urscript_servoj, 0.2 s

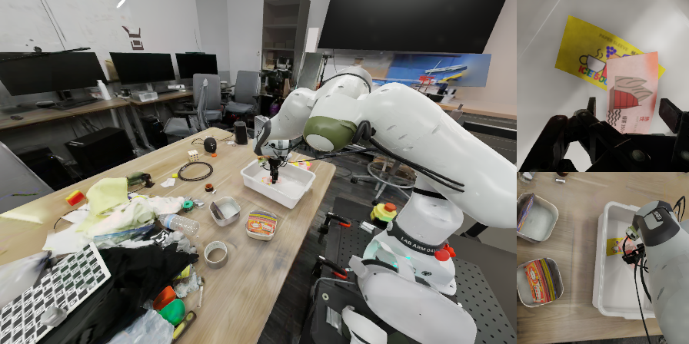R joints 16 61 -43 -101 59 136 87, 573 -252 18, 1 1 -100, 56 -83 0, 73. Camera 276 507 657, 37 -72 -59, -87 -48 3
servoj([0.2830, 1.0647, -0.7475, -1.7573, 1.0367, 2.3686, 1.5223])
rq_move(30)

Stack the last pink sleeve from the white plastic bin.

servoj([0.2716, 1.0919, -0.7464, -1.7273, 1.0362, 2.3617, 1.5308])
